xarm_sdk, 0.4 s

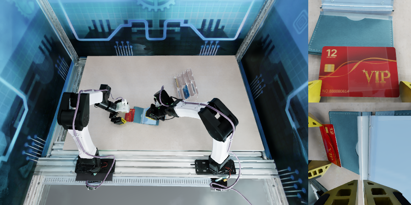R 267 43 46, 7 66 -74, -10 -74 -67, 5. L 294 177 13, -5 -65 -76, -100 7 0, 84. Camera -159 -6 953, 50 1 -87, 1 -100 -1
right.set_servo_cartesian([267.4, 42.7, 46.3, -138.1, 0.7, -7.0])
right.set_gripper_position(48)
left.set_servo_cartesian([294.4, 177.5, 12.9, 180.0, -40.3, -94.2])
left.set_gripper_position(766)

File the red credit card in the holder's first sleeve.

right.set_servo_cartesian([268.3, 47.0, 47.4, -137.8, 0.5, -7.4])
right.set_gripper_position(9)
left.set_servo_cartesian([299.8, 189.8, 27.4, 180.3, -44.0, -94.7])
left.set_gripper_position(668)
